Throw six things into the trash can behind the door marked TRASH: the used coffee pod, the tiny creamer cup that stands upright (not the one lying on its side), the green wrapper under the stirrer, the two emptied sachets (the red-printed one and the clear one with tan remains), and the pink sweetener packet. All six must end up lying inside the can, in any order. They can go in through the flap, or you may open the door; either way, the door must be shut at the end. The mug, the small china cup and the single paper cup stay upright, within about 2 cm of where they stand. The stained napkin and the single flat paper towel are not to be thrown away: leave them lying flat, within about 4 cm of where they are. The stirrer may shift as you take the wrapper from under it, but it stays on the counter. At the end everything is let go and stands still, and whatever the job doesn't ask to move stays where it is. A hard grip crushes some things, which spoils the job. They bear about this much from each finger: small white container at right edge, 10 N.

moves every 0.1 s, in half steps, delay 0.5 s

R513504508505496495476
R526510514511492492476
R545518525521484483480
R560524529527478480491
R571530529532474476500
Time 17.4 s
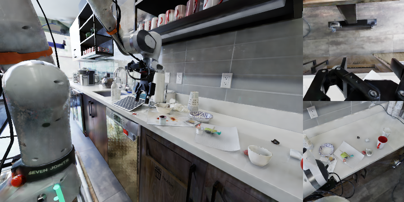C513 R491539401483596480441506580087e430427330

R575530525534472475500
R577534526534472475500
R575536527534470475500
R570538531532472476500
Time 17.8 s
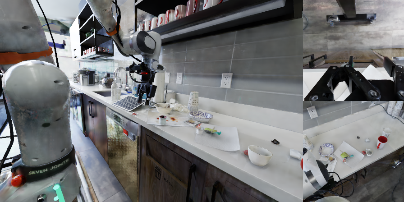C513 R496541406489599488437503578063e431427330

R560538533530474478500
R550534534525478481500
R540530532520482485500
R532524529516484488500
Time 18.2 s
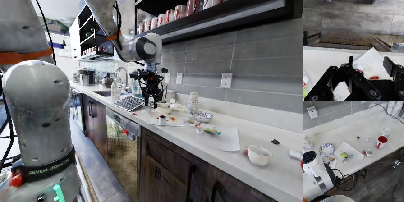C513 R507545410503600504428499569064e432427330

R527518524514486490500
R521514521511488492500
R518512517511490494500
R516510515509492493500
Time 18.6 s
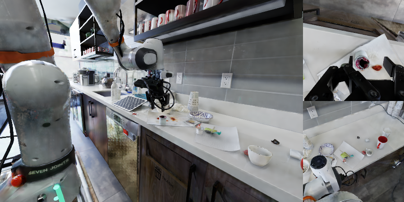C513 R516551415512598518421499561064e435427332

R516510515509492493500
R518510515509494493500
R514508512507494493500
R511506508505496495500
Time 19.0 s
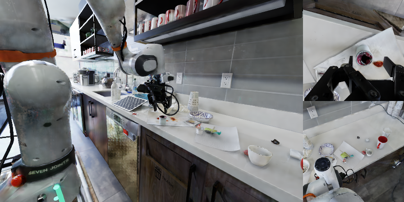C513 R519553418515596524417499556064e439428335

R507504505
R504500503
R504498503
R504498503
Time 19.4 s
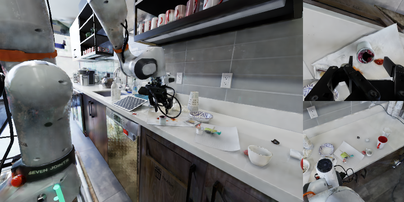C513 R521555419517595527416499554064e441428337

hold
hold
hold
hold
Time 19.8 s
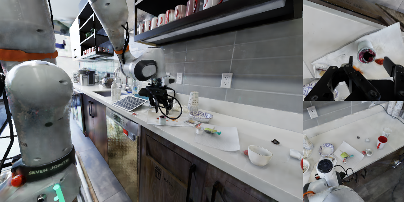C513 R521555420518594528416500554064e441428337

hold
R501520504
R505540509500502500500
R506554511
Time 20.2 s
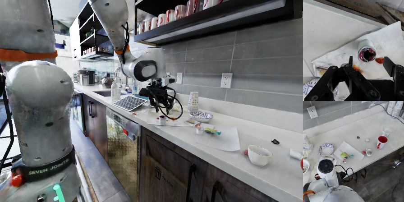C513 R522555420518594529415500553064e442428337

R508562513
R508550511
R508536511
R508516513
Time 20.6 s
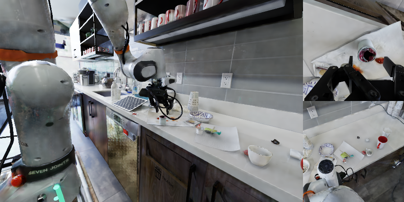C513 R522556420519594529415500553064e443429339

R508502513
R508496513
R508494513
R506496513500502502460
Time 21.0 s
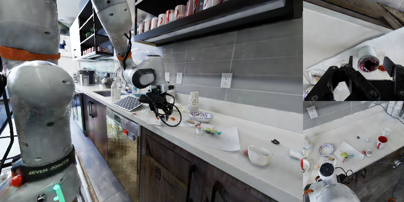C513 R522565420519594529416500554064e447430344

R506496513500502502460
R504498511500502502460
R501500506500502502460
R497502504500502502460
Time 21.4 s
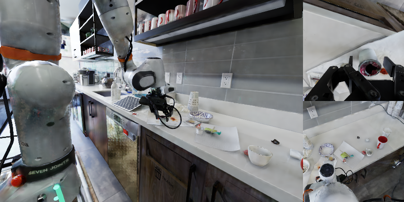C513 R522566420519594528416501554064e448430345

R496502501500502502465
R494502499500500502465
R494502499500500502465
R494502499
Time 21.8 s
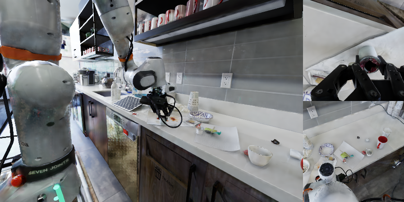C513 R523565422520594529416501554035e448431345

R496502499
R496502499
R496502497
R497496495
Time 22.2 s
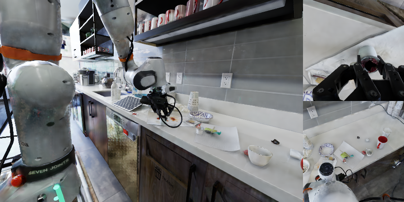C513 R523565422519594529416500554035e448431346

R495488495
R493466491
R492444487
R493416481
R494392475
R498408475
R499432478
R499462480
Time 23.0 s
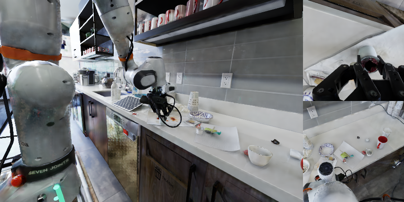C513 R522564423517594528416499554035e447430344

R499484480
R501494482
R503494482
R504490486
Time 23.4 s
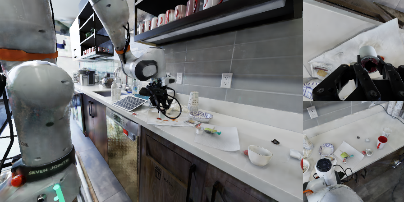C513 R521552422517594529416498554035e441428337

R503488492
R501490496
R500494500
hold
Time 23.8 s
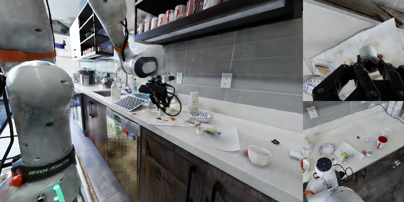C513 R521552421517594529416499554035e440428335

hold
R504504503
R504504503
R504504503
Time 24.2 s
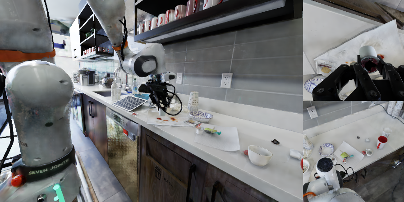C513 R521550419518594529416500554035e438428334

R504504503
R504504503
R502504502
R502504502
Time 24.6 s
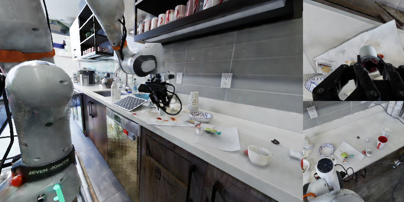C513 R521550419519594529416500554035e438428333

R502502502
hold
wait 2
R502498502
R487504480505500509490
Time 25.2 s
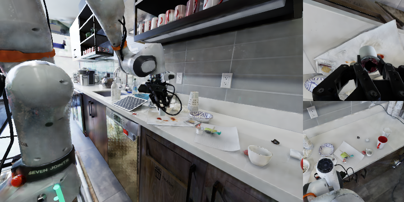C513 R521550419519594529416500554035e438428334

R472508457512502516490
R457518435519502523490
R443524419522500526490
R434524415526500526490
R433530419528500526490
R436538426532502527490
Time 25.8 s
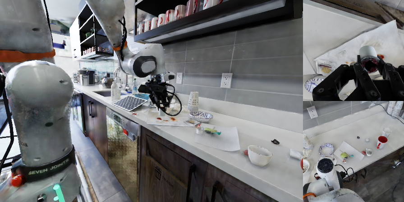C513 R521551418517594530417498556035e438428333

R441544433533504525490
R452530458526502518490
R464538468526504514490
R473548476528506514490
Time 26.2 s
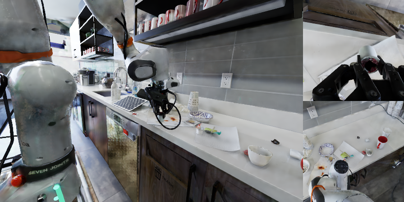C513 R517557405509592538421483559035e438427328

R480564473530510515490
R487558476523506511490
R499568478519508505490
R506574487520510501490
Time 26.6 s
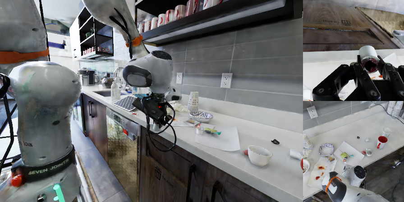C513 R513564395502588547426469560035e441428324

R514584490522514499490
R518570490517510496490
R528578490513510492490
R533582493514512488490
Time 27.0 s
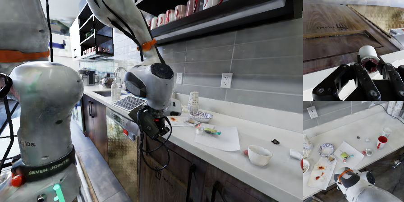C513 R510573389500582557433457561035e446429328

R537590493518516485490
R534576489514514486490
R536582489513514482490
R539586496513516480490
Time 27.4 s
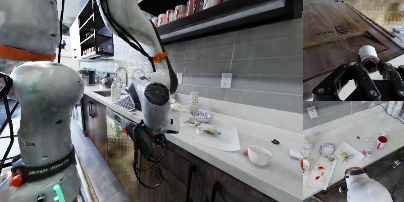C513 R510583386503577564438451561035e454431341

R540592502516518476490
R534578501511514479490
R540582504511514477490
R549582511512514475490
